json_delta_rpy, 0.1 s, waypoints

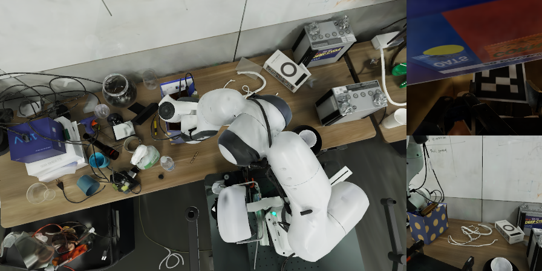R 511 402 84, 28 -16 -95, -96 2 -29, 64. Camera 74 339 1309, 25 -1 -97, -7 -100 0

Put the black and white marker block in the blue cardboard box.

{"arm": {"position": {"x": 2.5, "y": 1.4, "z": 2.4}, "rotation": {"roll": -0.4, "pitch": -1.5, "yaw": 0.8}, "grip": 0.26}}
